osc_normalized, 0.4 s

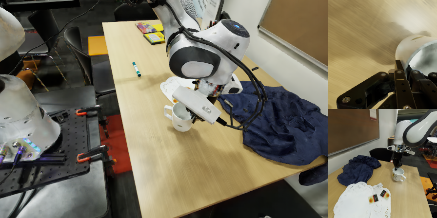R 536 -125 103, -3 10 -99, -50 86 10, 6. Camera 264 -463 581, 28 63 -72, 94 -34 6

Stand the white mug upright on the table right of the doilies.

[0.065, 0.000, -0.066, -0.003, 0.001, 0.448, 1.00]
